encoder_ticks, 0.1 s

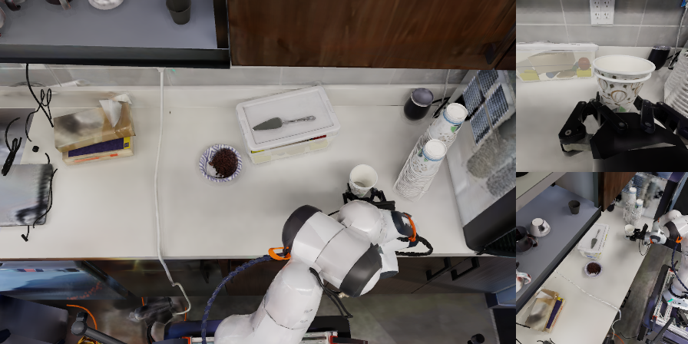R joints -31 30 -17 -129 126 112 22, 548 -340 50, 97 7 -24, 7 -100 -1, 71. Camera -71 17 1384, 45 -1 -89, -2 -100 0
1690,2387,1858,575,3477,3321,2299,71

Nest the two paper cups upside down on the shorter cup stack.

1699,2312,1849,547,3448,3356,2333,71
